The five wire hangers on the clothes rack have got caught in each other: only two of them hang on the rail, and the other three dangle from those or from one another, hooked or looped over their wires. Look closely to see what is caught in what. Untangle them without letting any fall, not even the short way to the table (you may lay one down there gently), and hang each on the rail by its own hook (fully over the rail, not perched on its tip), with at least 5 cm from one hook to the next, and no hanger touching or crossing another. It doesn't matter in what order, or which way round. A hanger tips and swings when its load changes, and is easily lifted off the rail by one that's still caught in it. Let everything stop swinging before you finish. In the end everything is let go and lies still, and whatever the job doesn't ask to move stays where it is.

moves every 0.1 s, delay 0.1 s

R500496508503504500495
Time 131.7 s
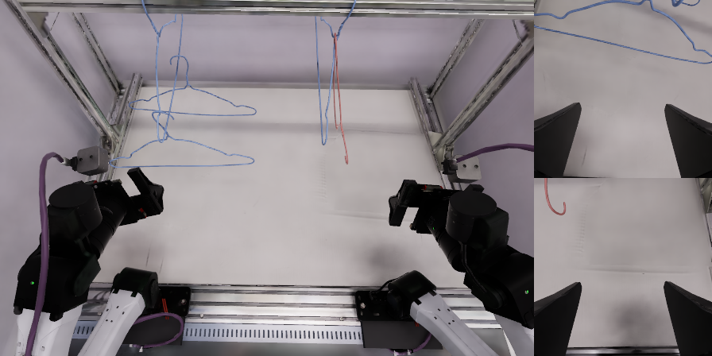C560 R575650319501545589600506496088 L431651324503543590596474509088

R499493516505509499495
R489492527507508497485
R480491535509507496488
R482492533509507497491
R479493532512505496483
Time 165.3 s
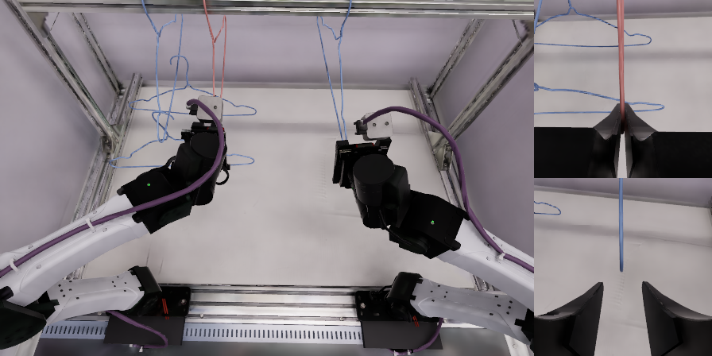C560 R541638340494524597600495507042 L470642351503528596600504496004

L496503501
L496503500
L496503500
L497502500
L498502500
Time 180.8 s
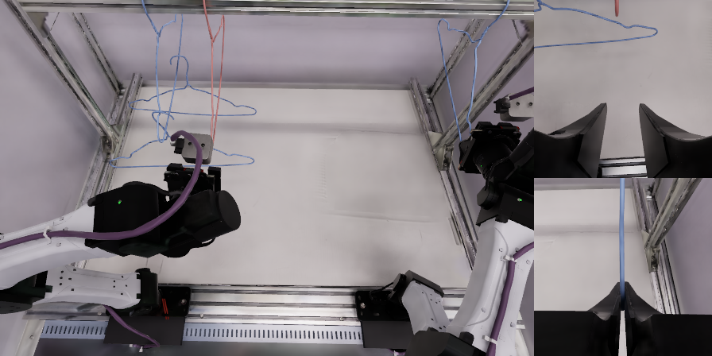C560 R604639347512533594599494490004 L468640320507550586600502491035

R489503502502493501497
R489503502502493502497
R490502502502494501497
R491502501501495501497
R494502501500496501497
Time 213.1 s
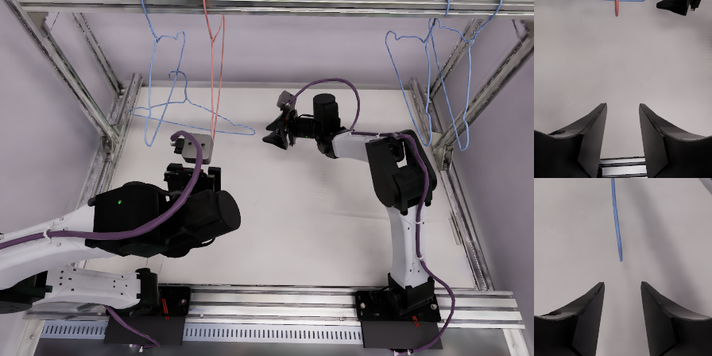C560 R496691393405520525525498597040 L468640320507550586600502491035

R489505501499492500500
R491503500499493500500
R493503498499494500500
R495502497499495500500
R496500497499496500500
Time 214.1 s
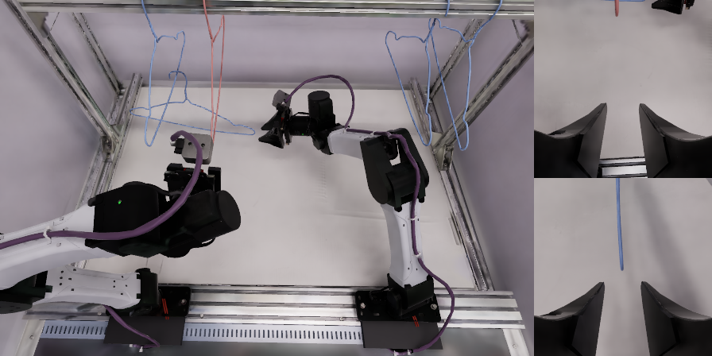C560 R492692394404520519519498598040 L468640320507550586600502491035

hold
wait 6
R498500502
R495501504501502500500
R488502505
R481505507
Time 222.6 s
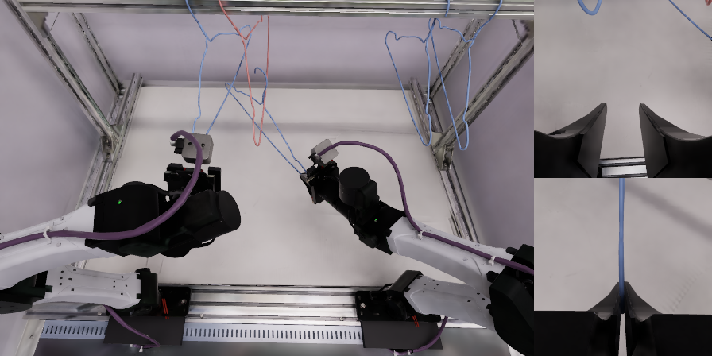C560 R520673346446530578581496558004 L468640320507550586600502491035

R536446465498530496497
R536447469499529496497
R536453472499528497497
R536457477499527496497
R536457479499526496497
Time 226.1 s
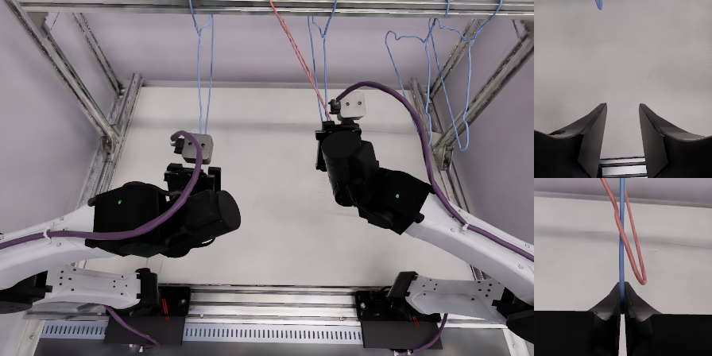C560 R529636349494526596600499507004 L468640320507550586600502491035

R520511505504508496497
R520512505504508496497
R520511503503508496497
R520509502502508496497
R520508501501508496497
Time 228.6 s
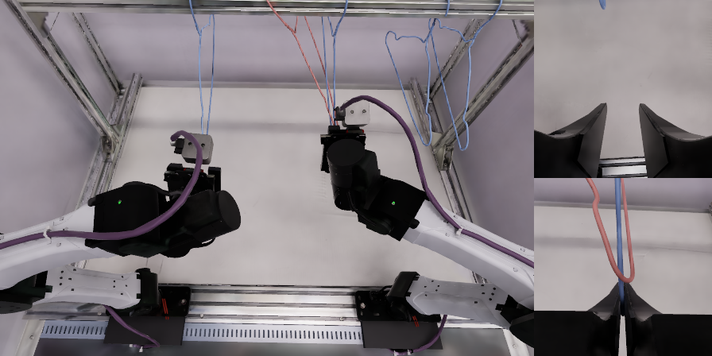C560 R534639350500520598600496500004 L468640320507550586600502491035

hold
hold
hold
hold
hold
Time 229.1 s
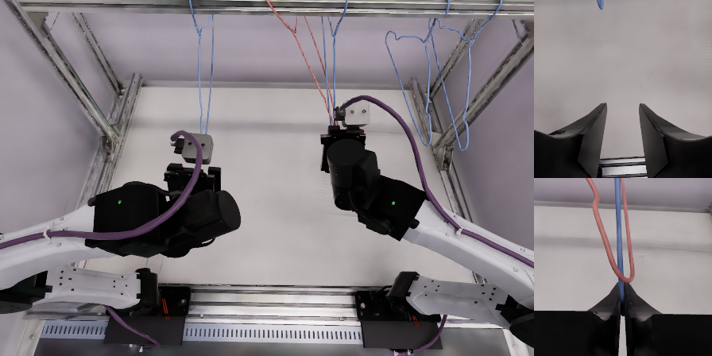C560 R534639350501520598600496500004 L468640320507550586600502491035

hold
hold
hold
hold
hold
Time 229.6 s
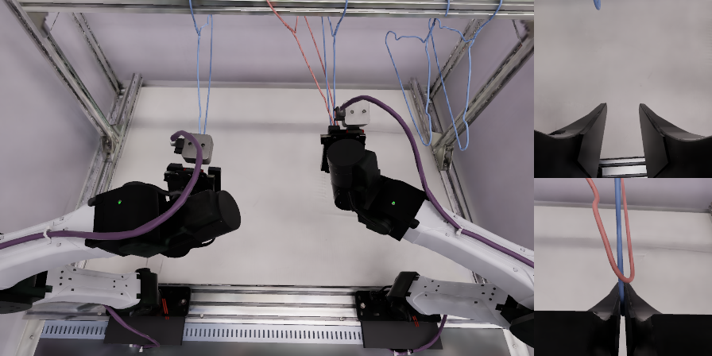C560 R534639350501520598600496500004 L468640320507550586600502491035

hold
hold
hold
hold
hold
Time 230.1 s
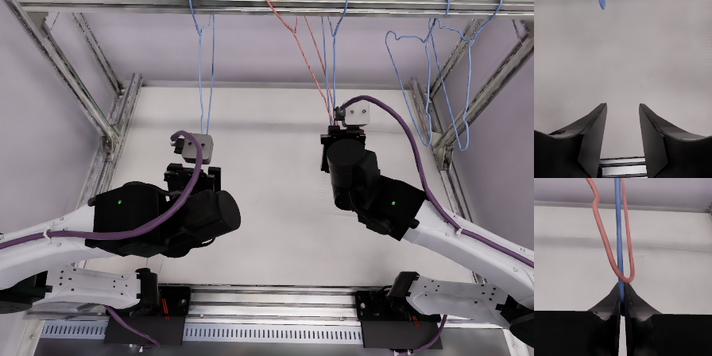C560 R534639350501520598600496500004 L468640320507550586600502491035

hold
hold
hold
hold
hold
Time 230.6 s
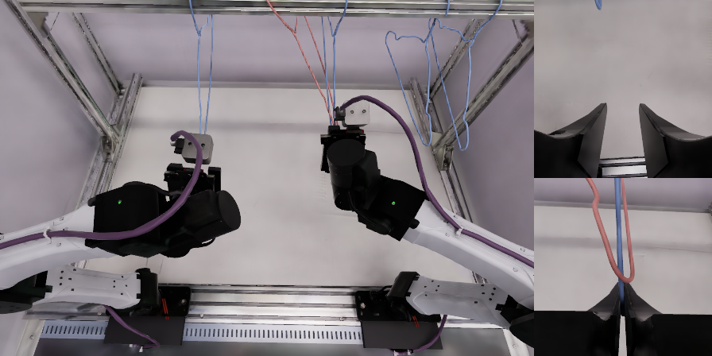C560 R534639350501521598600496500004 L468640320507550586600502491035

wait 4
R498498501501501502497 L496499502500504502500
R497496501503502504497 L491497505500507503500
R494496501505502506497 L479495510500510503500
R491496500507502508496 L469493515499511502500
R491496500507502508496 L478495512499510502500
R489497499507501509496 L480495511500508501500
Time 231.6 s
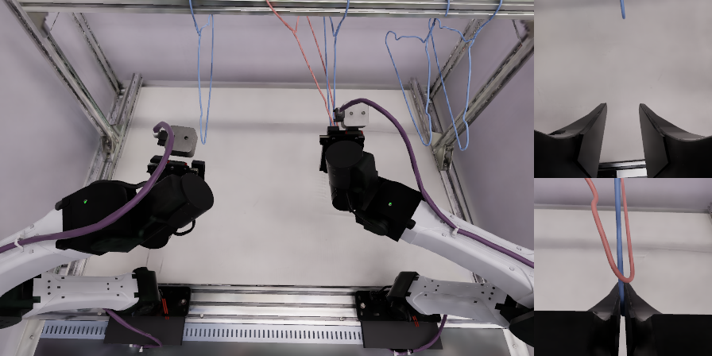C560 R534640351502519598600497499004 L458639323508550586599503488035

R487496499507501509496 L483498511500507501500
R485497498507501510497 L478501514500504500500
R482498497507500512496 L470498516501501499500
R473493497508497516496 L472494514502502498500
R471488497508495518497 L482493512502504498500
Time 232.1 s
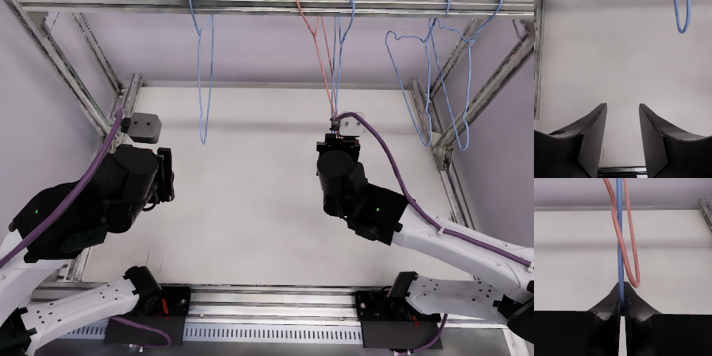C560 R535645351509516598600496491004 L444638328504550586600504493035

R466489498508495520497 L485494513502506498500
R461490498508494523497 L487496515501507499500
R455492498508494525497 L487496515502506498500
R452494498508494526497 L490493513503506498500
R452492497508494527497 L503493510504509498500
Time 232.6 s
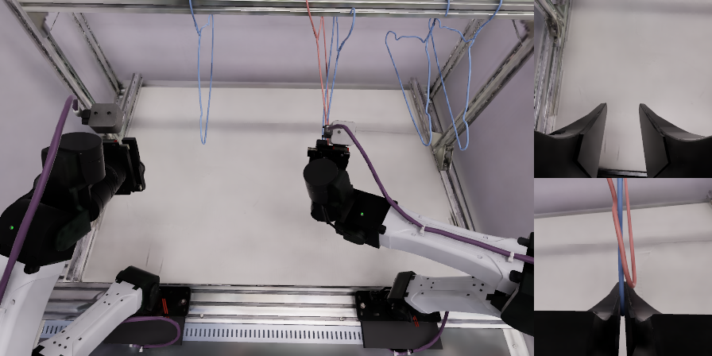C560 R529649350510514598599505489004 L429637331496551586600503503035

R453491497508495527497 L510493508504510498500
R453490497507495527497 L512494507504509499500
R452490497506495527497 L510494507504506499500
R450488498506494528497 L507494507504505499500
R448483498506494529497 L507493507504504498500
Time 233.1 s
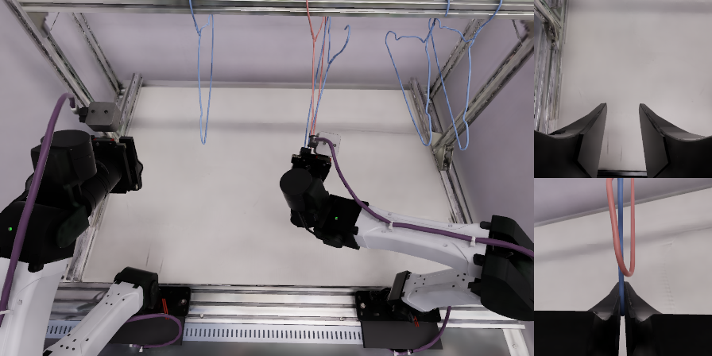C560 R519656350511513599598517487004 L429637332501551586600502498035

R447476499506493531497 L505494506504503498500
R446472499507494531497 L504497504503502499500
R446472499507494531497 L501499503
R445474499507494531497
R445475499506494530497
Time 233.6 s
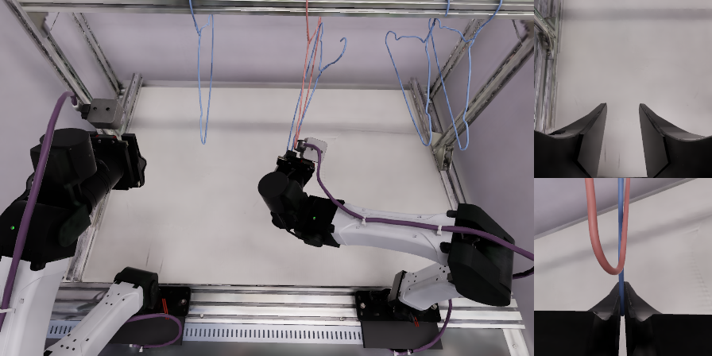C560 R509659352510513599594532486004 L431635334505548588600501494035

R446474499506494530497
R447472499506495530497
R448472498507495529497
R448471498507495529497
R447471498507495529497
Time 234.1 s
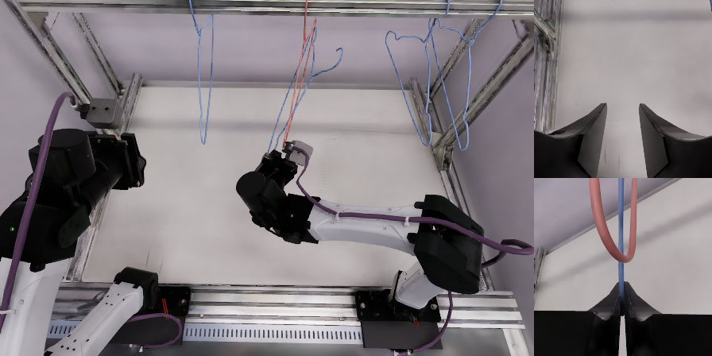C560 R498660354511512599587548485004 L431635334505547588600501494035

R447468498508495529497
R448466497508495528497
R449467497509495528497
R450467497509495527497
R453468497510495527497
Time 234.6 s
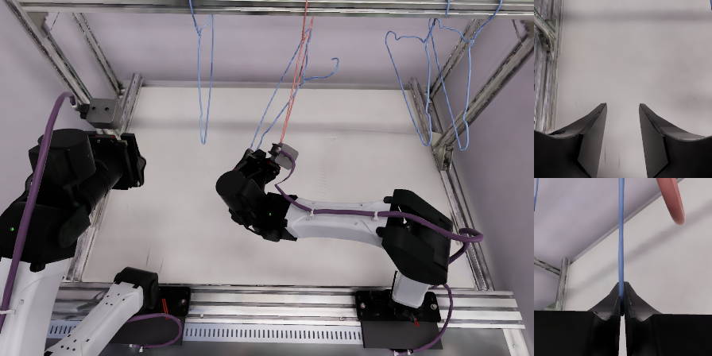C560 R488659356513508599577562485004 L431635334505547588600501494035

R455468496511495526497
R460468495511495524497
R463468495512494522497
R466468494511494520497
R467469493512493519497
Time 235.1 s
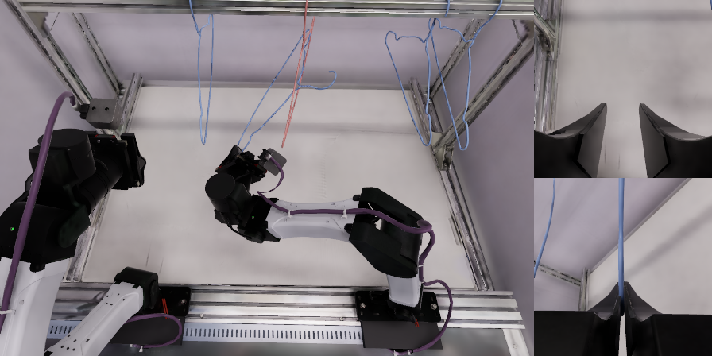C560 R480659358517502599568572487004 L431635334505547588600501494035

R468469493511493518497
R469470492511492517497
R470470491511491516497
R470469491512491516497
R470470491512491515497
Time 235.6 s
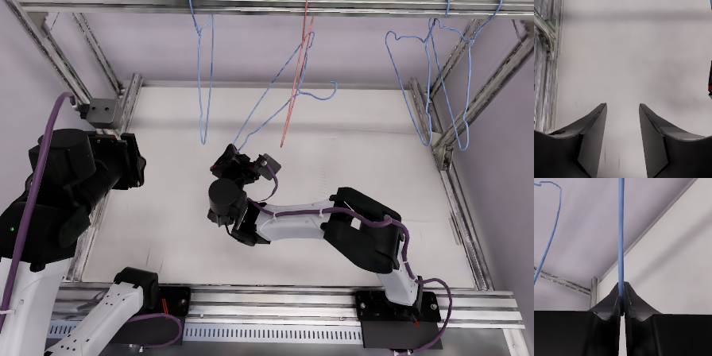C560 R478660360522497598562578489004 L431635334505547588600501494035

R469472491513490515497
R472471489511490513497
R473471489511489512497
R473470489510489511497
R473470489510489510497
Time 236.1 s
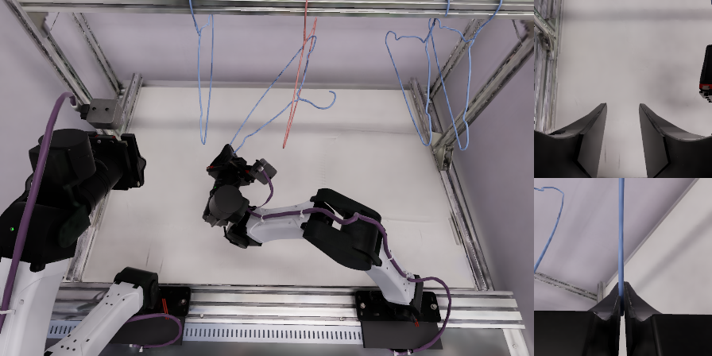C560 R476662361524494597557581491004 L431635334505548588600501494035

R472475489509489508497
R472477489509489507497
R473476489509488507497
R474474488509488507497
R475472488509488507497
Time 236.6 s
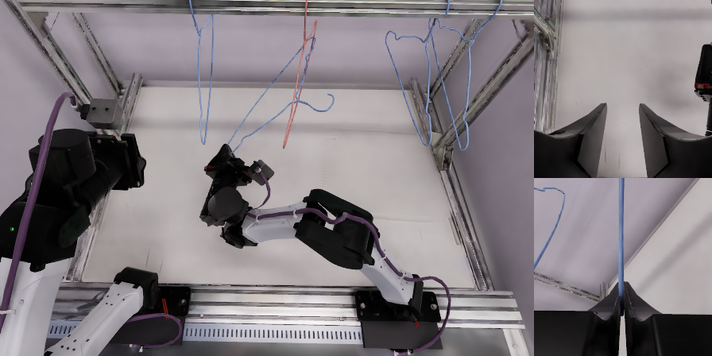C560 R474663361525493597556582491004 L431635334505548588600501494035

R475472488509488507497
R475472488508488507497
R475472488508488507497
R477474489508488506497
R481478493507490505497
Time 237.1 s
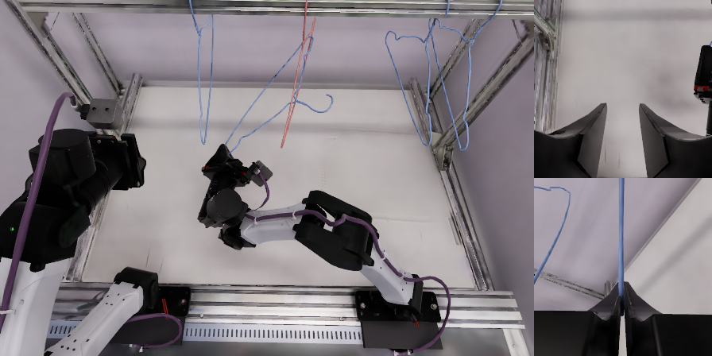C560 R472660359523493597554584494004 L431635334505548588600501494035

R487484498506492503497
R492488501505494501497
R495492501503496500497
R498496501
R500498502
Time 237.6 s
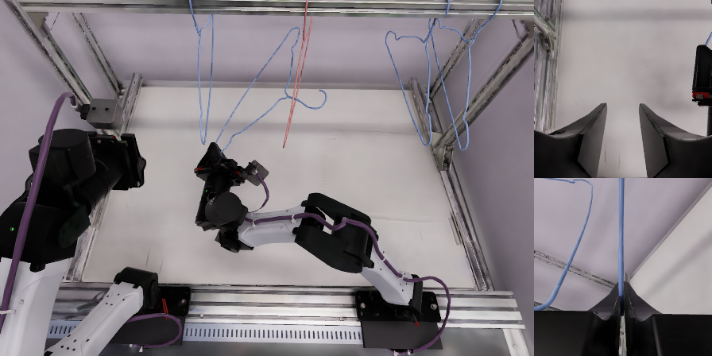C560 R468656358516488598551586503004 L431635334505548588600501494035

R502500502
R502500501
R503500501
R503500501
R503501501
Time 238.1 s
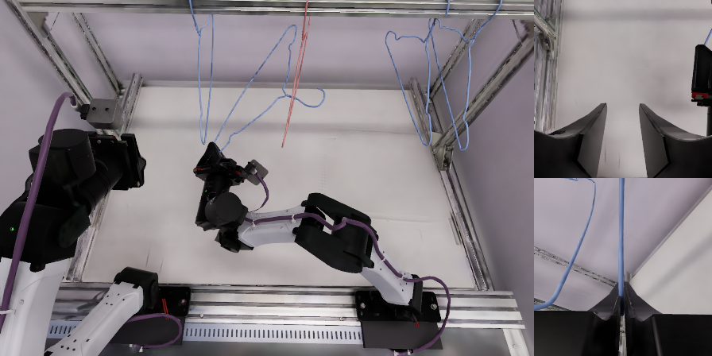C560 R467656358514487598551586504004 L431635334505548588600501494035

R503500501
R502500501
R502499500
R502499500
R502499500
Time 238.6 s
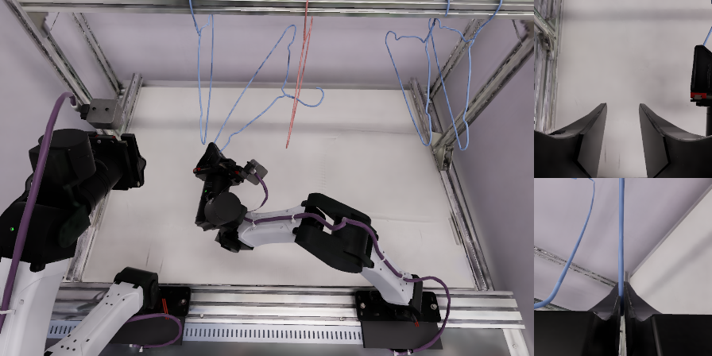C560 R467656358514488598552585503004 L431635334505548588600501494035

R502499500
R502499500
R502499499
R502499500
R502499500
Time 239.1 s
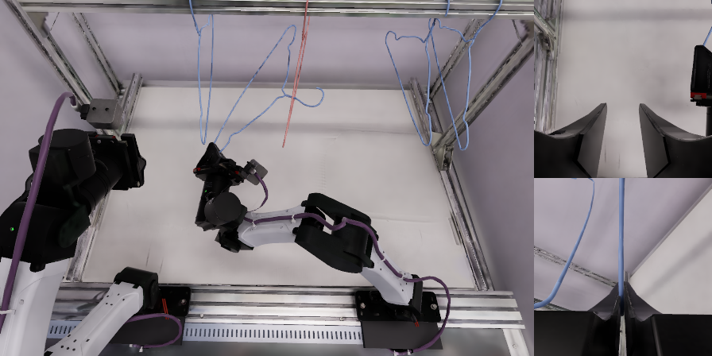C560 R467656358514488598552585503004 L431635334505548588600501494035

hold
hold
hold
hold
hold
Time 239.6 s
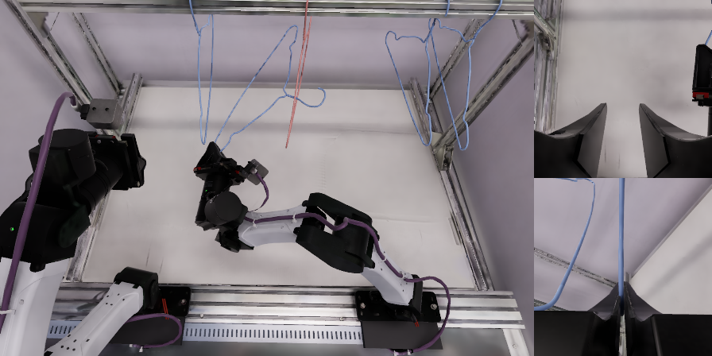C560 R467656358515488598551586503004 L431635334505548588600501494035

hold
hold
hold
hold
hold
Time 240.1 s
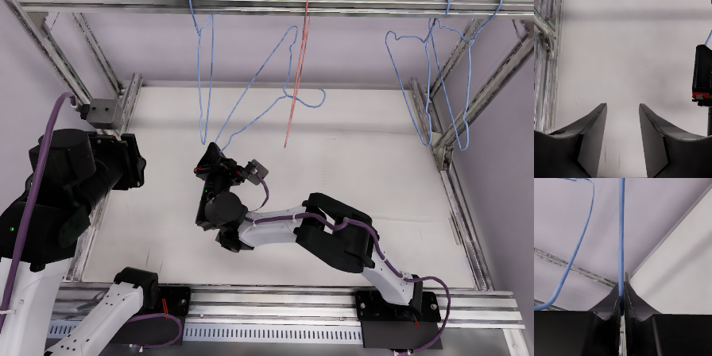C560 R467656358515488598551586503004 L431635334505548588600501494035

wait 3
R498502501500499500497
R498504503500498499497
R498507506500496499497
R498509509500495498497
R497509514500493498497
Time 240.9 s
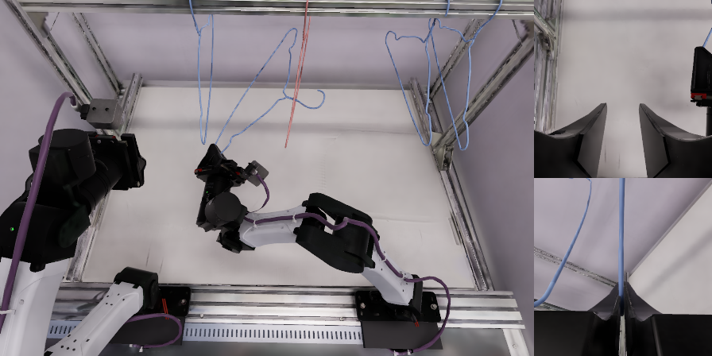C560 R468658358514489598552586503004 L431635334505548588600501494035

R495509519500492499497
R489513522499490497497
R484517524498490495497
R476524521496491492497
R469529517494492491497
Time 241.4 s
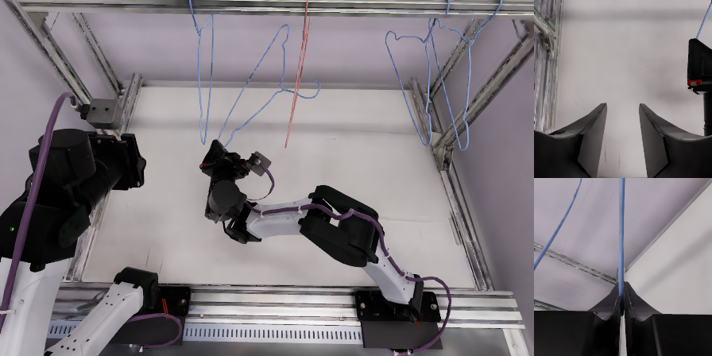C560 R467663365507490599554584504004 L431635334505548588600501494035

R462536511493494491497
R460549507491495488497
R469551504492497488497
R479557500492498489497
R485556496492497492497
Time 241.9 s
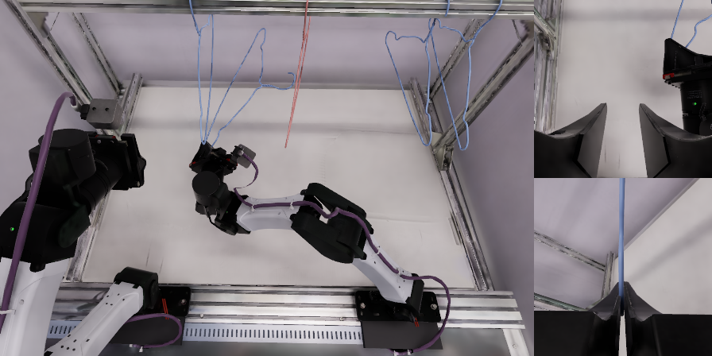C560 R458671370502497600562579501004 L431635334505548588600501494035

R487551494493497494497
R496552490494497495497
R506553486494496495497
R513554483494496495497
R523546481494497495497
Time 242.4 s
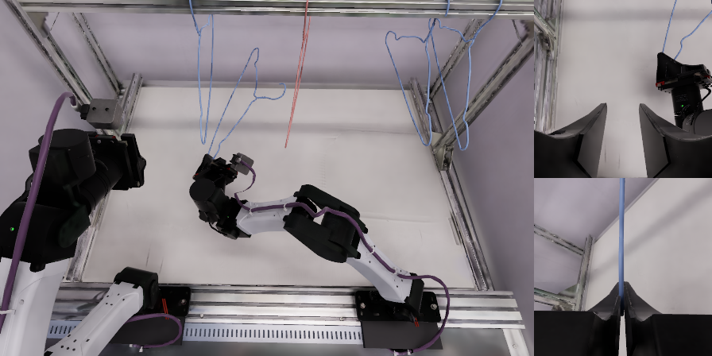C560 R459687368499505600568573497004 L431635334505548588600501494035

R527527481496497498497
R530512481497497500497
R531491481498498501497
R531478483498499502497
R533475483498499501497
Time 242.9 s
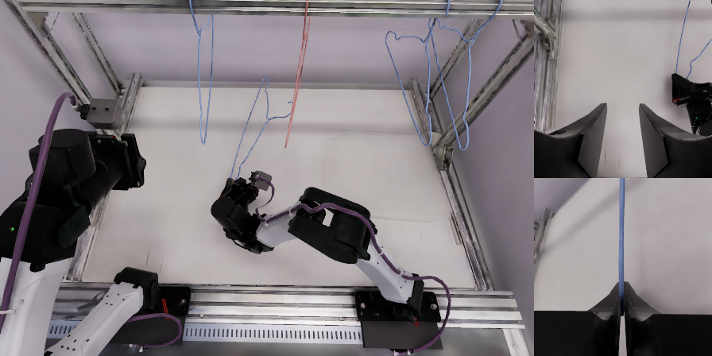C560 R473702360496516599578563493004 L431635334505548588600501494035

R526482487498499500497
R528487486497500496497
R529490486496500493497
R537489483495500490497
R530487486496500492497
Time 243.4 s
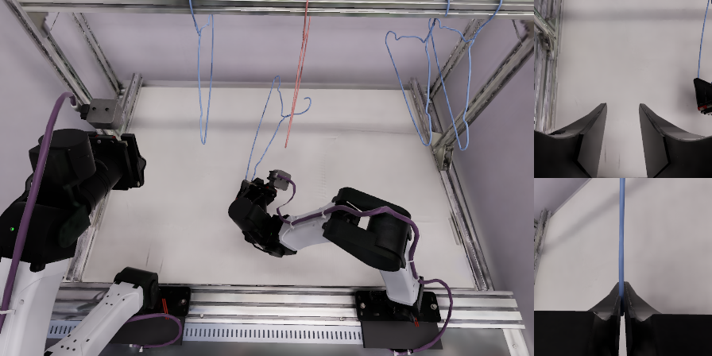C560 R485694354494520598580560493004 L431635334505548588600501494035

R536479482495500490497
R544475478494499486497
R554471473492499482497
R555464472492499481497
R553462472491498479497
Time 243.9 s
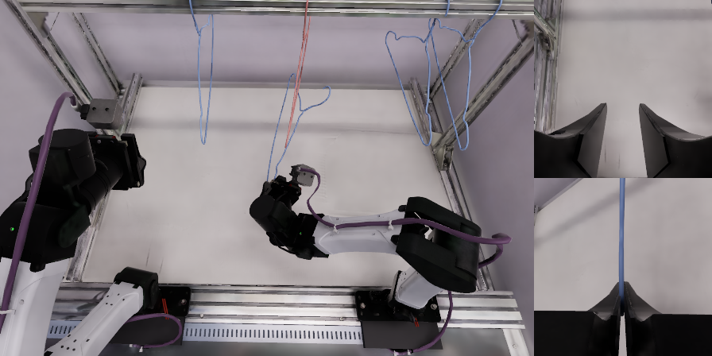C560 R501681346494527596585551491004 L431635334505548588600501494035

R553467470490497476497
R552465469490496474497
R549457470491496475497
R546453472492496476497
R546454474492496476497
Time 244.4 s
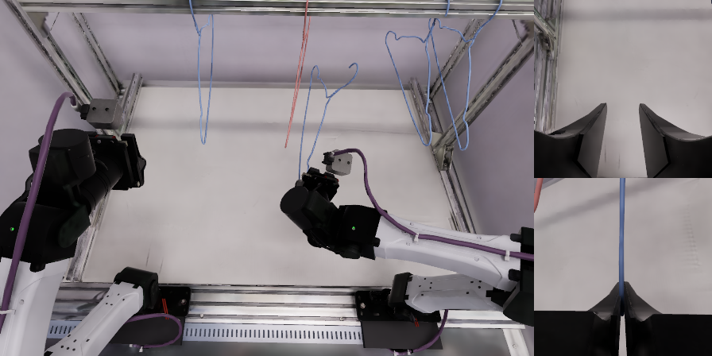C560 R519661336495537593593536491004 L431635334505548588600501494035

R547456476492495475497
R547455477492494475497
R544452481493494477497
R541450486493494479497
R535454495493494480497
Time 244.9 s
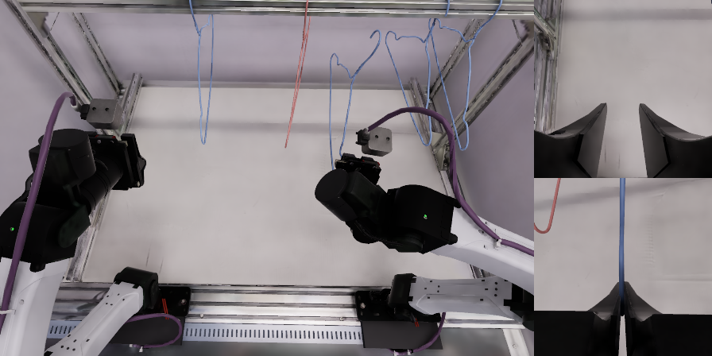C560 R534640327496545589598519495004 L431635334505548588600501494035

R531460502493494481497
R526469509493495482497
R520475513493495483497
R515479515493495485497
R512480518494495487497
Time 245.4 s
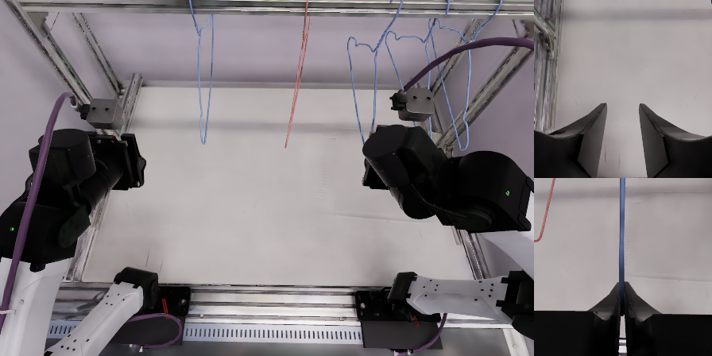C560 R546623328498552586600507498004 L431635334505548588600501494035

R508483520494495490497
R505485522494495491497
R500489525495496494497
R495493528496497496497
R493500527497498497497
